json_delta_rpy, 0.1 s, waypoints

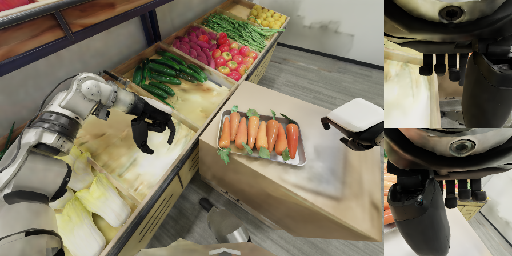R 324 -414 436, 27 -26 -93, 87 47 12, 40, tips -28 82 184, -25 137 194, -32 92 126, -46 99 117, -68 102 119. L 283 130 459, -68 -35 -64, -63 73 27, 53, tips -65 -74 180, -68 -142 188, -57 -90 120, -70 -97 107, -91 -102 104. Camera 77 22 830, 58 3 -81, 0 -100 -4

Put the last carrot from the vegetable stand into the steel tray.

{"done": true}
